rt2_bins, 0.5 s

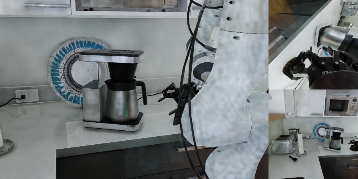R 407 -315 113, 79 12 -60, 53 36 77, 69. Camera -197 557 464, 65 -72 -25, -74 -67 0

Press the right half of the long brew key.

0 128 128 128 128 128 128 50
